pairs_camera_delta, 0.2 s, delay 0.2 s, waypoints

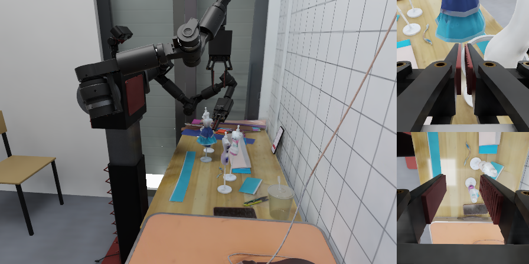R 88 -207 1112, 0 94 34, 99 4 -10, 43. L 92 -22 1480, -37 79 -49, -89 -15 43, 4. Camera 640, 0 -94 -34

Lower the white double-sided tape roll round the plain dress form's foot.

R: position x=+0 y=+0 z=+0 rotation rx=+0.6 ry=+0.2 rz=+0.0 grip=+2 | L: position x=+2 y=+22 z=+8 rotation rx=+0.1 ry=-0.3 rz=+0.2 grip=-4
